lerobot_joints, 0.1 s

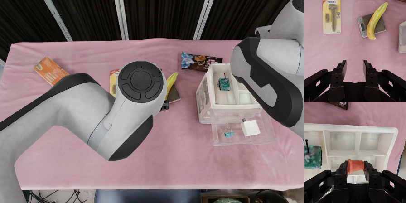R joints 24 7 -36 -121 -5 128 -58, 550 -386 240, 0 -13 -99, 6 -99 13, 29. L joints -18 -10 -15 -137 6 137 -85, 440 -14 263, 21 1 -98, 4 -100 0, 34. Camera 234 -35 849, 37 0 -93, 0 -100 0
{"right_j1.pos": 23.6, "right_j2.pos": 6.6, "right_j3.pos": -35.8, "right_j4.pos": -120.7, "right_j5.pos": -4.7, "right_j6.pos": 127.8, "right_j7.pos": -57.7, "right_grip.pos": 35, "left_j1.pos": -17.9, "left_j2.pos": -9.8, "left_j3.pos": -14.9, "left_j4.pos": -137.4, "left_j5.pos": 6.4, "left_j6.pos": 137.5, "left_j7.pos": -84.7, "left_grip.pos": 40}

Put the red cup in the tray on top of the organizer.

{"right_j1.pos": 23.0, "right_j2.pos": 7.6, "right_j3.pos": -35.7, "right_j4.pos": -122.7, "right_j5.pos": -2.2, "right_j6.pos": 131.9, "right_j7.pos": -58.9, "right_grip.pos": 0, "left_j1.pos": -17.9, "left_j2.pos": -9.8, "left_j3.pos": -14.9, "left_j4.pos": -137.4, "left_j5.pos": 6.4, "left_j6.pos": 137.5, "left_j7.pos": -84.7, "left_grip.pos": 40}
